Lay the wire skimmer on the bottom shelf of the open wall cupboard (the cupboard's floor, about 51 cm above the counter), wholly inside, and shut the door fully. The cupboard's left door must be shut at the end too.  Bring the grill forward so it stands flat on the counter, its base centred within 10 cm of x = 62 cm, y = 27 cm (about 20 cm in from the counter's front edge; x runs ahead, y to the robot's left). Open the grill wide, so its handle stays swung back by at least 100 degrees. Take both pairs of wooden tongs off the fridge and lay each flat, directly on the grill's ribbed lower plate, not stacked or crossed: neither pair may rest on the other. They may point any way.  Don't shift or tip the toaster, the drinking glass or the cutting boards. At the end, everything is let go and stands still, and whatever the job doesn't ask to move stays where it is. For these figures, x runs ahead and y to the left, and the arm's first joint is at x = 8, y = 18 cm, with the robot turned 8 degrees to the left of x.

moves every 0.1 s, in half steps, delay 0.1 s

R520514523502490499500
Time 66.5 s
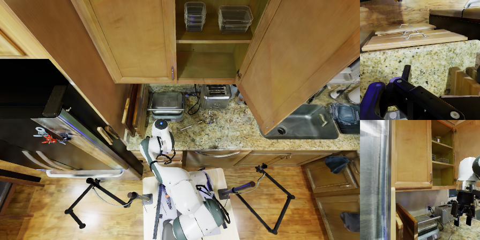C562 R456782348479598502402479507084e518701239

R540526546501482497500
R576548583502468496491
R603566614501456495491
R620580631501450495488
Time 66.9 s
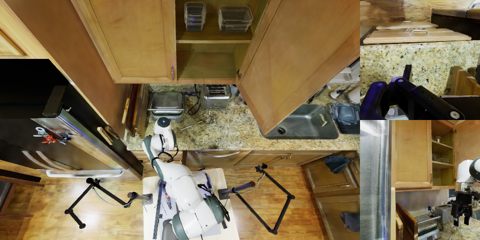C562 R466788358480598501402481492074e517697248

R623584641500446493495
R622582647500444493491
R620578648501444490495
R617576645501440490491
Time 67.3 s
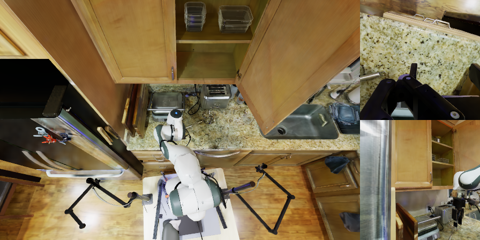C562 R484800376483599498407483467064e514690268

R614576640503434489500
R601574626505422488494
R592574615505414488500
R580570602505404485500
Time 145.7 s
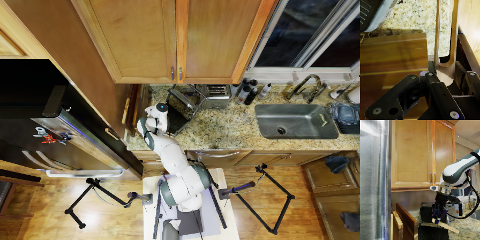C562 R443789387470595506486501401025e504689278

R493604668500502463490
R490606670501502465490
R488606671502502467490
R485606670503502468490
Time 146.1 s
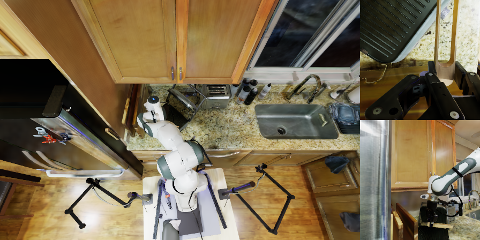C562 R448804408493600505486504401025e499693304

R486606668503504468490
R485600650500504472490
R482594636499502478490
R474582610499502487490
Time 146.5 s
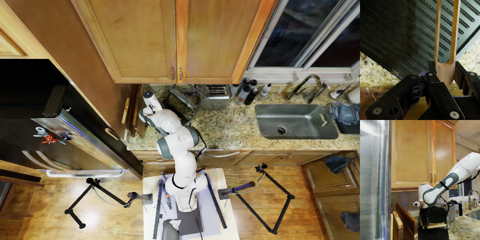C562 R451821430510599506485507401025e496705329

R471570593500500493490
R469558571
R470550557
R471540538
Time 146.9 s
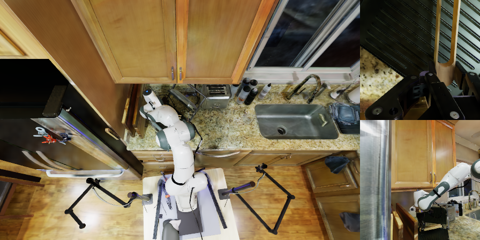C562 R451830440512599505484507402025e493714339

R471534526
R471530517
R473530513
R474522511
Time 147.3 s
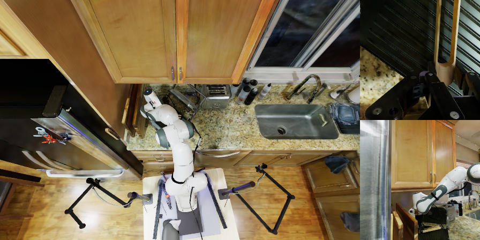C562 R451835441512599505484507401025e492717342

R474514511
R473508509503498501515
R471504510504498500515
R473502509504498500515
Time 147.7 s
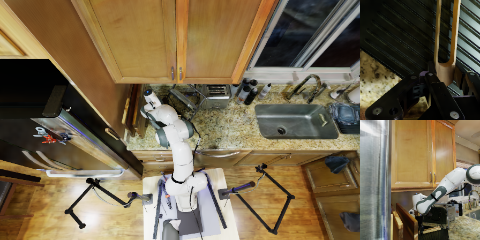C562 R450835442513599505484507401036e491718343

R472504507503498501508
R476504507
R484506505
R493504504
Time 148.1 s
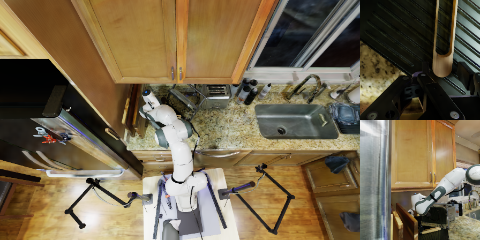C562 R447836442513599506485508401040e490719343

hold
hold
hold
hold
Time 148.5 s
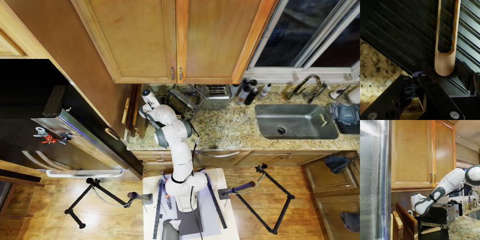C562 R447836443513599506485508401040e490719344

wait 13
R501478495
R501456490
R501424462500496504500
R500396433498494508500
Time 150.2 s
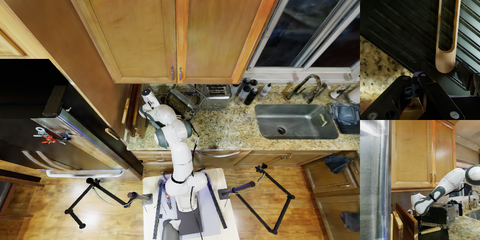C562 R446831442510599507484508402040e491715340

R504382387495490515500
R507376353495486519500
R512378329495484524500
R516382320498484524500
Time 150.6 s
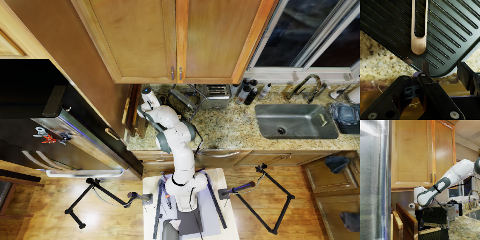C562 R443817428499600504487504401040e495705328

R517386319499482526500
R518388321501482525500
R512390329502484527500
R504390336503484529500
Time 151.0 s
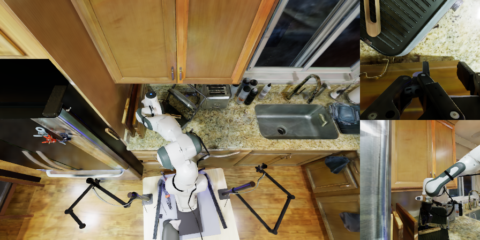C562 R441800405483599501493500400040e499692304

R489394349504486535500
R471394362505486541500
R439398387508486553500
R415402409509488564500
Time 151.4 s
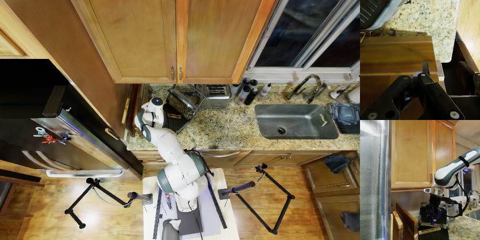C562 R434784384458591501497500400040e503689279

R395406427509488571500
R386410439510490573500
R382412448511492575500
R379412450512492576500
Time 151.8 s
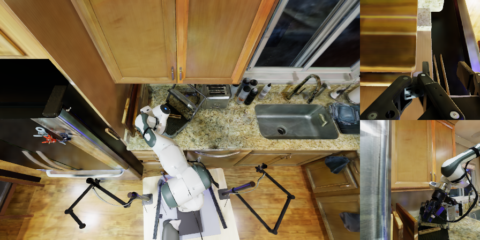C562 R418772376430571502499502400040e507689270

R377410451512492576500
R378408453512492576500
R376422461513494562500
R372436470512494549500
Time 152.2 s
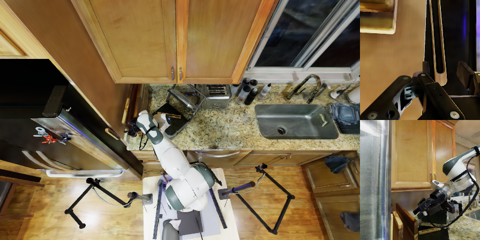C562 R400760368408539504498505400040e510689270

R405460484510494529500
R436476498506494515500
R461482509506494506500
R473482513506496503500
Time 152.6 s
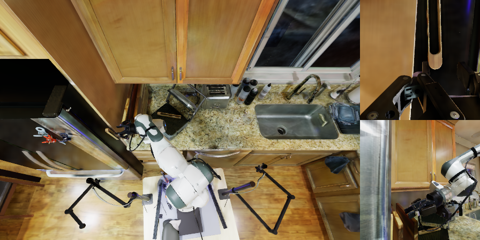C562 R391757365404529503498505400040e510689273

R478482510506496503500
R479482508506496503500
R482486506505496504500
R486492504
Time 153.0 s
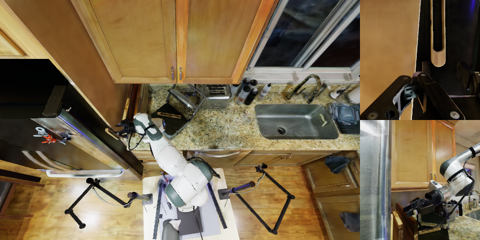C562 R389755366404528503499508400040e509688274

R491498501
R496500498
hold
R502498496
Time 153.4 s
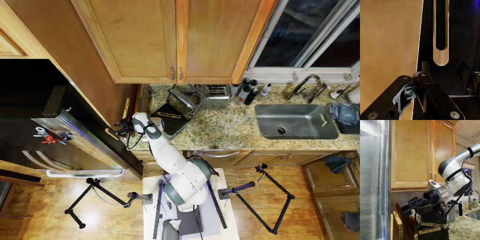C562 R388755367404528502500508400040e508688275

R502496496
R502498496
R503498498
R503498498
R504498500
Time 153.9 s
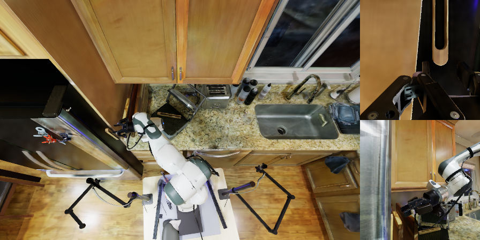C562 R388755367404527502500508400040e508688276

R504498500
R504500500
R503500498
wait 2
R489506497
R476512495
R453520495503500498500
R433532493
R430534499
R434530506
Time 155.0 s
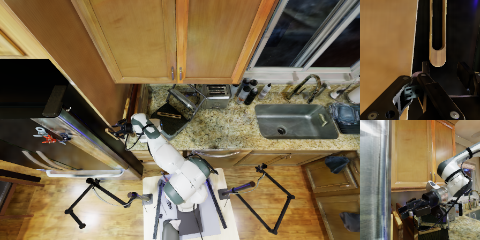C562 R381757364403526501501509400040e506688278

R442524515
R448520518
R461516516
R472516512
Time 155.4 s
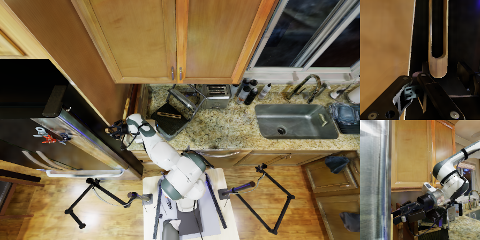C562 R376759365403526501501509400040e503688282

R480514509
R484510509
R486508508
R486508508
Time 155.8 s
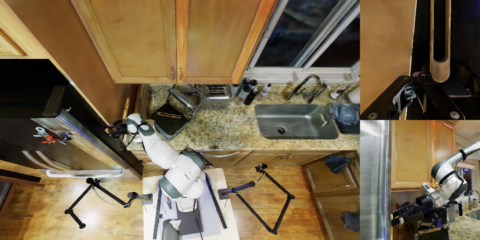C562 R376760365404526502501509400040e502688283

R487508505
R489506504
R493504504
hold
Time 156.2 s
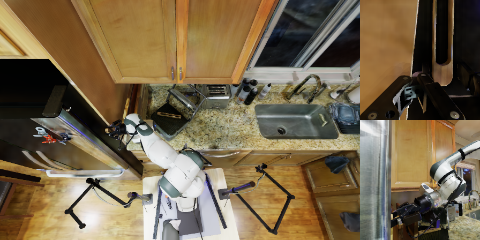C562 R374760366404528502500510400040e501688284

hold
hold
hold
R502498499501500502460
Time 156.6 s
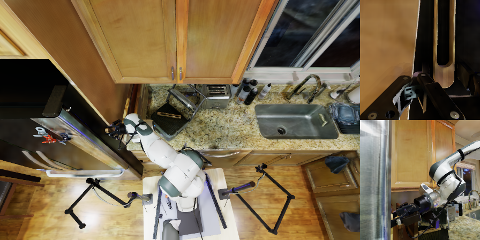C562 R374761366404528503500510400040e501688284

R502498499501500502460
R501498497501500502463
R498496497501498502473
R498496497500498500475
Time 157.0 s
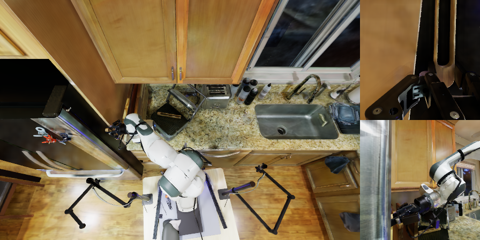C562 R374761366404528503500510401025e501688284

R498496497498498501475
R498496497498498501475
R498496497
R498496497
R498496497
R498496497
R509496495
R520496495
R539496491
R556496488
R581496481
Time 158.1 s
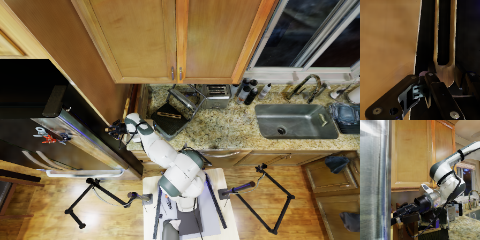C562 R375759366403526502501510400025e503688282

R605498474
R594500475
R572502477
R551506480
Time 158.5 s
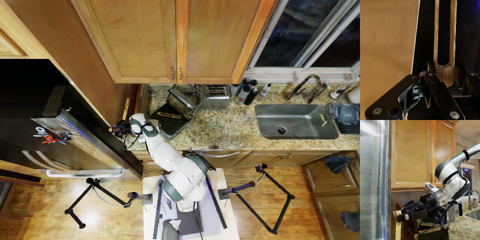C562 R383758365403525502501511401025e506688279

R535512484497502495490
R531514489497502495490
R527514491497502495490
R525510495
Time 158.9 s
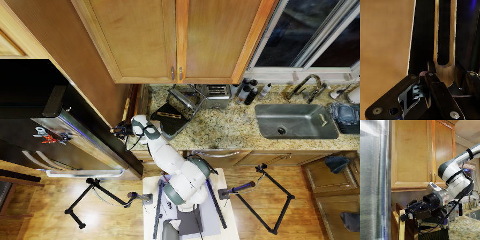C562 R386759363404526502501510401025e508688275

R519504496
R511500498
R504498500
hold
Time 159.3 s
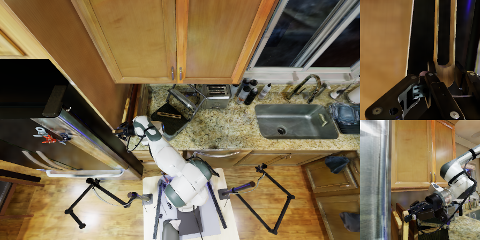C562 R388759362404527503500510400025e509688274

hold
R498502504
R498502504
R498502504
R498502504
R497502502
R497502502
R497502502
R524512509498502485490
R550522515496502470490
R591534526493508448490
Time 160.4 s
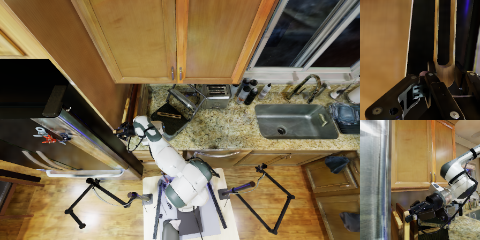C562 R392763363407536501502508400025e509689272

R620536532492512435490
R639534533492514426490
R648534532493516423490
R647538530493516423490
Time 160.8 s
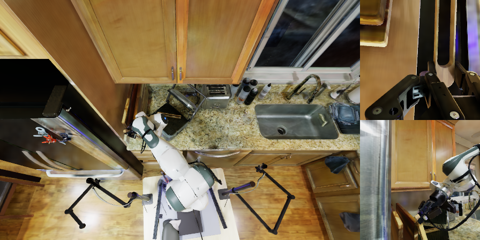C562 R410769369425566502501503400025e510689268

R642540529493514423490
R622550543492512426490
R603556558492510431490
R574570584492510438490
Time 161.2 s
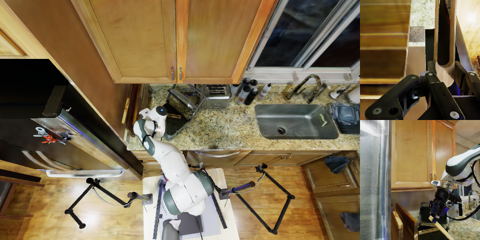C562 R433778374457590503495500400025e507690267

R550586605491508445490
R525600627490506450490
R509610638490504455490
R498614649489504458490
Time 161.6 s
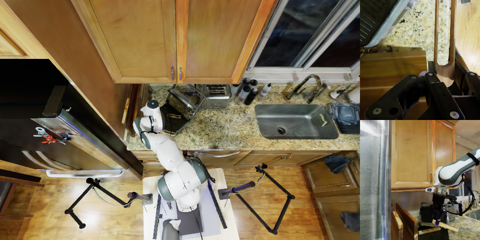C562 R446794390491600500490499400025e501690288

R493616655490506459490
R490616654490506462490
R491616651490506462490
R484608636491506468490
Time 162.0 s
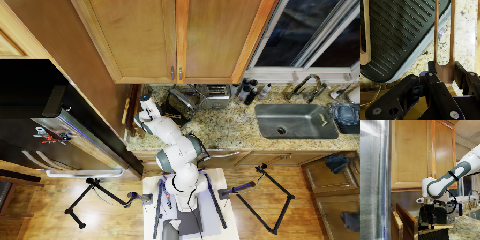C562 R452811410515599496487498401025e497697316

R478602621494504473490
R470592596495504484490
R467580575498502492490
R465566555
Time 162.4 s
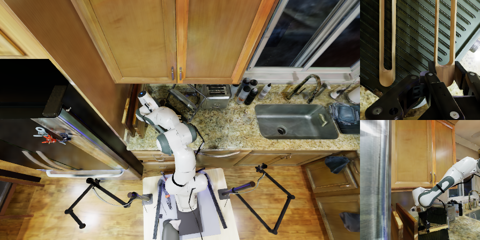C562 R453824422524597493485497401025e495708333

R467554542
R468542528
R466534517
R467530510
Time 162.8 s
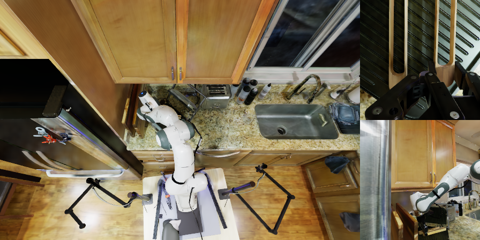C562 R453832426525596492484496401025e493714340

R467528507
R467520507
R467512510
R467506510505498504514
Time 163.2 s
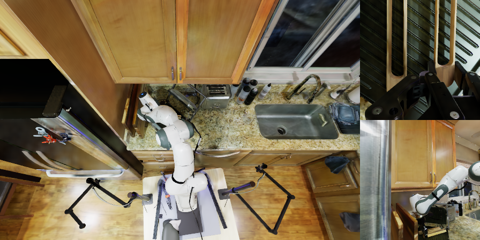C562 R453835426526596491484495401025e492716341

R467504510505498504512
R467504510505498504512
R467504507505498504505
R471506505
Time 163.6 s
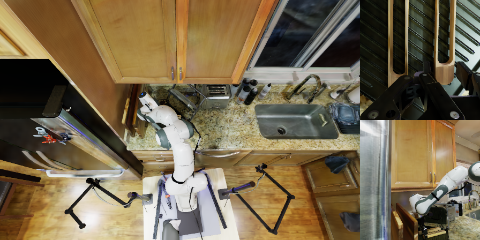C562 R451835427525597493485497401037e492716341

R480504502
R492504502
hold
hold
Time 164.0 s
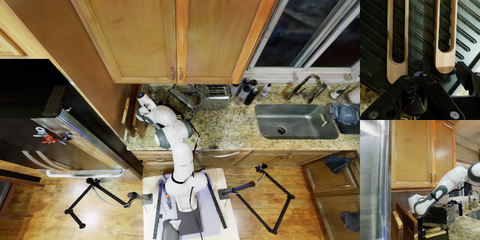C562 R449836427525597494485497401037e491717342

hold
hold
R498478497
R498458497
R502424483498500501508
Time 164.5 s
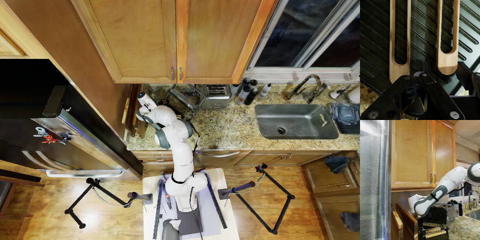C562 R449835428524597494485498401037e491716341

R508394465497498499508
R517370430496498500526
R524358403496496500520
R536356379493496500536
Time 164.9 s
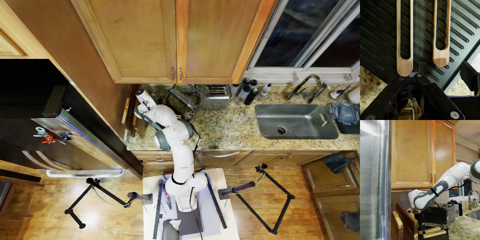C562 R448820426524597496483500401057e492710335

R546360367493496500527
R542400390495496499518
R536442419495494499509
R527478443495494499500
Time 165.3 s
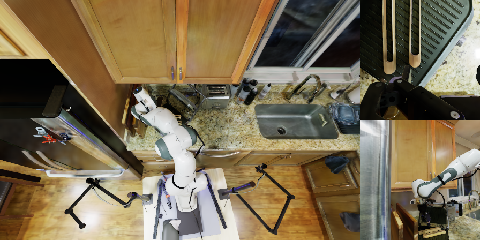C562 R451803415524597496483500401084e495700323

R520500458493494500500
R515506466491496501500
R512502472494496501500
R509496479497496502500
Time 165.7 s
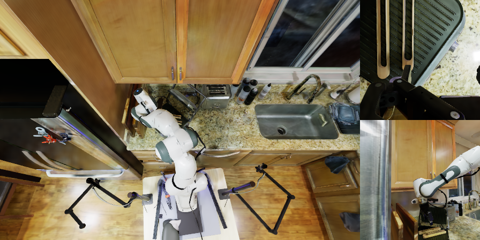C562 R453804411525597494484498401084e496698319

R505490485
R501490490
R500494496
hold
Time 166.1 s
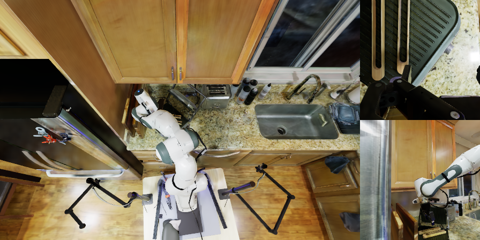C562 R454802409524597494485497401084e496697317

hold
R499504505
R499504505
R497504506
R497504506
R497504506
R497504506
R498504504
R498502504
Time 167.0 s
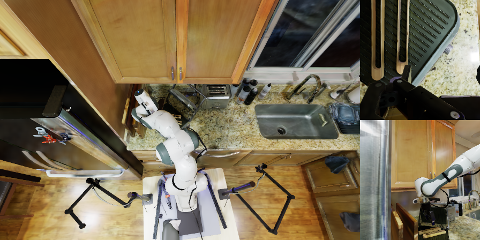C562 R454802409524597494485498401084e496697317

R498502504
hold
hold
hold
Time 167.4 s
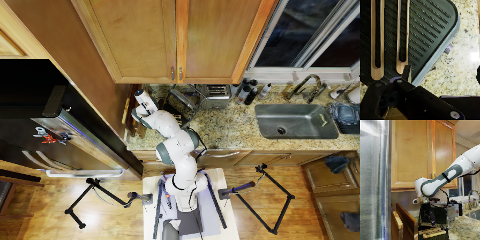C562 R454803409524597494485497401084e496697317

R499498503
hold
hold
hold
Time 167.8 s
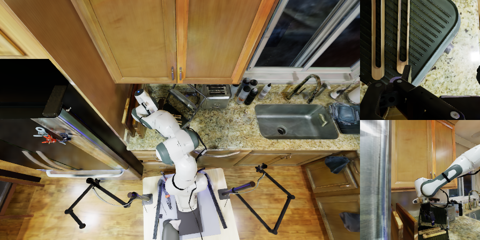C562 R454803410524597494485498401084e496697317

hold
hold
hold
hold
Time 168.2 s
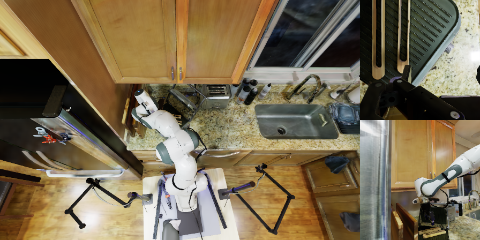C562 R454803410524597494485497401084e496697317

hold
hold
hold
hold
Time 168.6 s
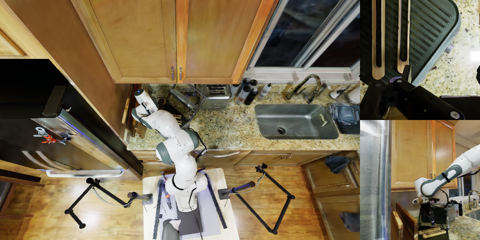C562 R454803410524597494485497401084e496697317

done
